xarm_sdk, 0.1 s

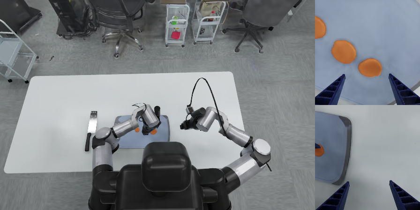R 359 -183 125, 20 27 -94, 21 -95 -23, 70. L 363 40 38, 0 0 -100, 58 -82 0, 76. Camera 13 -3 1275, 40 0 -92, -2 -100 -1
right.set_servo_cartesian([358.6, -183.2, 125.3, -166.2, -14.6, 9.0])
right.set_gripper_position(576)
left.set_servo_cartesian([363.2, 40.1, 37.6, 179.9, -0.2, 35.1])
left.set_gripper_position(627)

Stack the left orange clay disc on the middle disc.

right.set_servo_cartesian([358.7, -183.4, 125.1, -166.2, -14.6, 9.0])
left.set_servo_cartesian([365.7, 33.1, 34.7, 179.8, -0.1, 35.6])
left.set_gripper_position(632)
